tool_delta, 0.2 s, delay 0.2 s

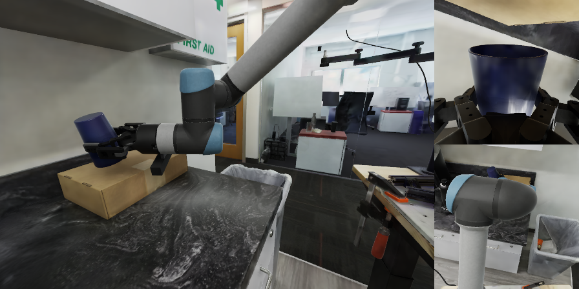R -292 100 424, -100 -2 5, -5 27 -96, 70. Camera 287, -1 28 96, 100 3 0

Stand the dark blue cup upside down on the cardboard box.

R552468494513488530460
